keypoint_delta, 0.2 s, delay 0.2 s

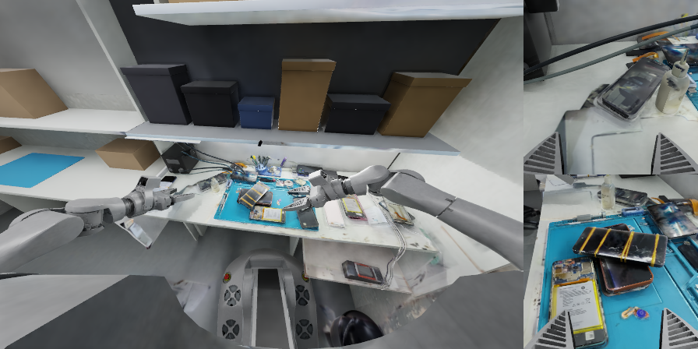R 119 534 424, -73 63 26, 34 0 94, 90. L -381 533 470, 23 61 76, 95 2 -31, 93. Base. Camera 590, 0 66 75, 100 1 0

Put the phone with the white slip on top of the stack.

R500500500499500496502500504 L449501511495500507482502496
